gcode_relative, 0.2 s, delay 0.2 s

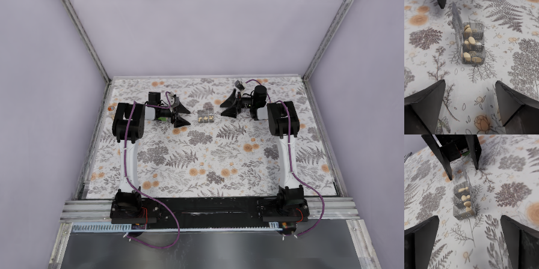R 486 -79 56, 3 100 -1, 91 -3 -42, 86. L 458 97 27, 4 -99 -14, -100 -4 5, 70. Camera -196 25 966, 51 0 -86, -1 -100 -1

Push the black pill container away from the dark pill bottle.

T1 G91 G1 X-0.3 Y-0.2 Z-0.5 A0.0 B0.0 C0.0 S86.6
T2 G91 G1 X-0.2 Y-1.8 Z-4.7 A0.0 B0.0 C0.0 S69.5
